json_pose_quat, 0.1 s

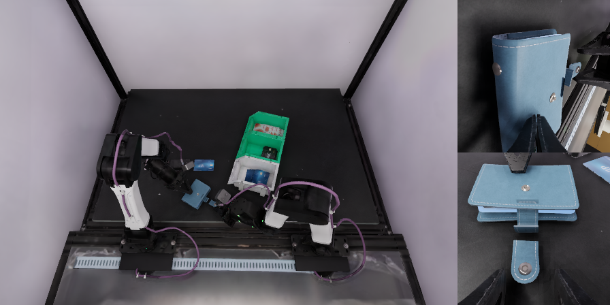R 145 59 17, 43 74 -51, 87 -50 0, 34. L 197 178 30, -37 -69 -62, -29 -55 79, 0. Camera -182 -3 965, 51 3 -86, 2 -100 -2
{"right": {"position": [0.145, 0.059, 0.017], "rotation": [0.246, -0.753, -0.434, -0.428], "gripper": 0.034}, "left": {"position": [0.197, 0.178, 0.030], "rotation": [0.424, 0.873, -0.215, -0.107], "gripper": 0.000}}

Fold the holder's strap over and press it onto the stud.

{"right": {"position": [0.145, 0.061, 0.019], "rotation": [0.248, -0.752, -0.434, -0.430]}, "left": {"position": [0.198, 0.180, 0.025], "rotation": [0.409, 0.878, -0.225, -0.106]}}
